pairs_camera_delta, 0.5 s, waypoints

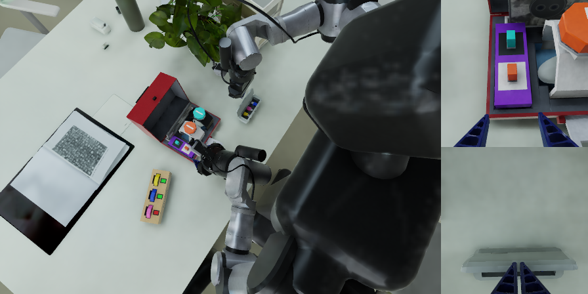R 83 -202 923, 0 27 96, 53 -82 23, 5. L -85 28 888, -63 -18 76, 52 -82 23, 49. Camera 918, 0 -27 -96

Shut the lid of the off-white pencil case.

R: position x=+3 y=+6 z=+22 rotation rx=+0.1 ry=+0.0 rz=+0.1 grip=-1 | L: position x=+0 y=+0 z=+0 grip=-1
